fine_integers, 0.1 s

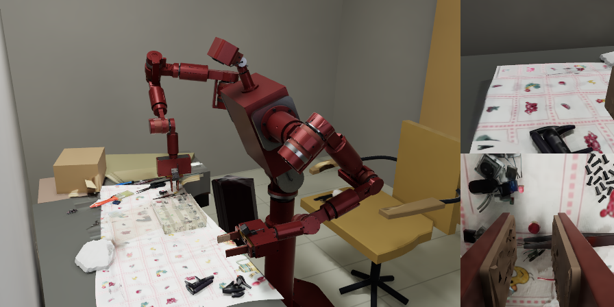R 401 -241 56, 0 0 -100, 100 -2 0, 16. L 377 421 148, 100 1 -7, 1 -100 -1, 74. Base. Camera 728 1544 869, -29 -89 -34, -95 31 0
40071,-24078,5554,22431,21986,52,1618,37728,42077,14816,-22913,19,-21347,7400,0,0,0

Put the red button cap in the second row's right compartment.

39970,-24434,4172,22265,22165,28,1498,37750,42059,14821,-22935,28,-21318,7400,0,-1,-4
